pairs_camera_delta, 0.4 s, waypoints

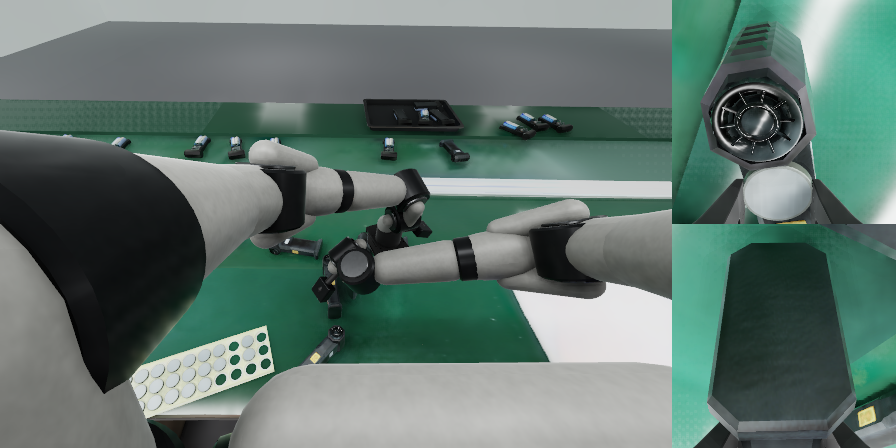R 70 131 675, 34 47 81, -54 -61 58, 28. L 118 96 684, -1 70 72, 37 67 -64, 25. Base. Camera 649, 1 -69 -72

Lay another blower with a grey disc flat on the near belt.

R: position x=-1 y=+0 z=-1 rotation rx=+0.1 ry=-0.2 rz=+0.1 grip=-28 | L: position x=-3 y=+2 z=+2 rotation rx=-0.1 ry=-0.4 rz=+0.2 grip=+25 | base forward=+0 left=+0 turn_left=+0.0
